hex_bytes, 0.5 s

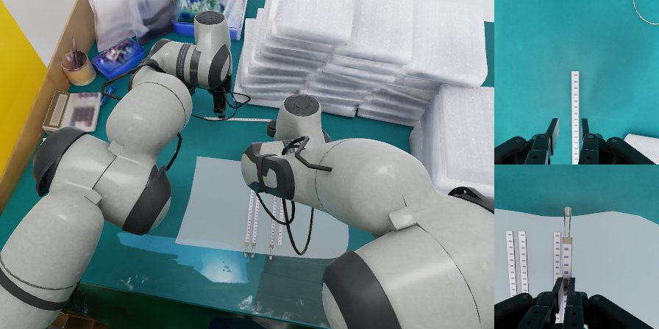R 102 896 433, 0 100 -1, 99 0 -10, 10. L -80 903 696, 0 100 0, 4 0 100, 29. Camera 954, 0 87 49, 100 0 0

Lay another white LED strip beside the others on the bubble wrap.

81E7FD8E9800800800FFE80C805932800800800AA5
